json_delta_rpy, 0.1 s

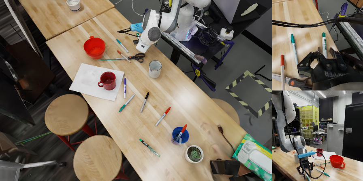R 290 -99 16, -24 -54 -81, -91 41 0, 46. Camera 886 531 962, -30 -34 -89, -75 66 0

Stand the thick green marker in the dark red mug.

{"arm": {"position": {"x": -0.4, "y": -0.1, "z": -2.0}}}
